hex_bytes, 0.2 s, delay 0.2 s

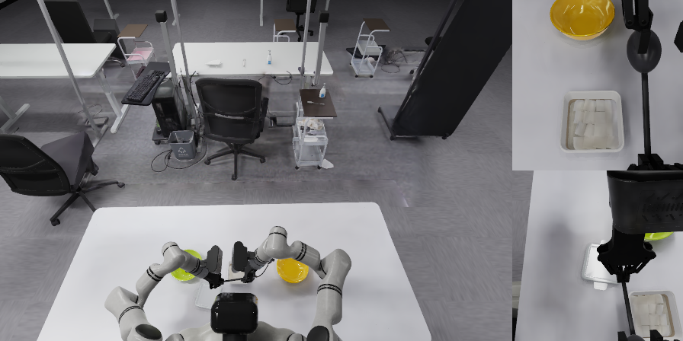R -41 1043 348, -34 94 -1, -1 0 100, 30. L -141 1133 350, 42 91 0, 1 0 -100, 6. Camera 1248, 1 76 65, 100 -1 0

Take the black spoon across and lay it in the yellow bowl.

81D8038BB80080080082180180580B800800800FFF
